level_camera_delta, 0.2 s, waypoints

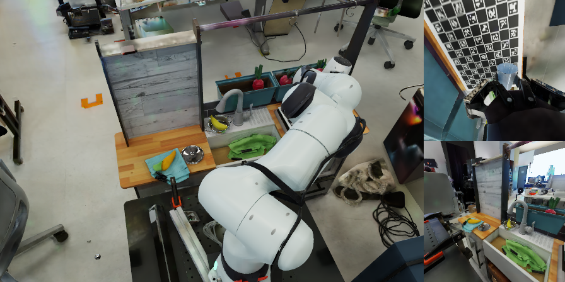R 404 1097 955, -18 98 -1, 9 0 -100, 43. Camera 1166, 0 79 62, 100 0 0

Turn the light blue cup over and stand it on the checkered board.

R502499497500500498460
